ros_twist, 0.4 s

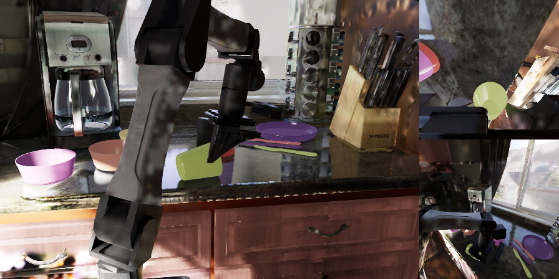R 291 -150 56, -6 17 -98, -98 -22 2, 74. Camera -456 -73 298, 96 -11 -27, -12 -99 0

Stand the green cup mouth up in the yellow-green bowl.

twist: {linear: {x: 0.000, y: 0.000, z: 0.000}, angular: {x: 0.00, y: 0.00, z: 0.01}}
gripper: {position: 0.069}
